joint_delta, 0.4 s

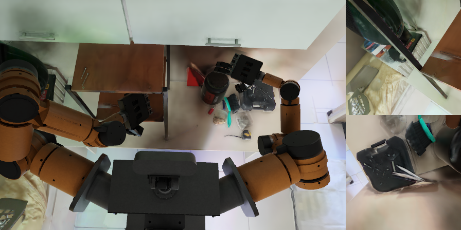R joints 127 -81 105 87 65 -63 107, 554 -350 304, 19 -11 -98, -88 -47 -12, 123, tips -93 -56 162, -160 -187 138, -136 -209 135, -37 -91 42, -19 -109 35. L joints 126 -94 -138 -111 128 -45 99, 263 188 456, 12 67 -73, 97 -24 -7, 46, tips -97 75 148, -100 122 153, -75 138 150, -37 90 43, -18 109 35. Camera -149 -13 1515, 36 -1 -93, 3 -100 2

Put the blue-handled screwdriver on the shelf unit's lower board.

done
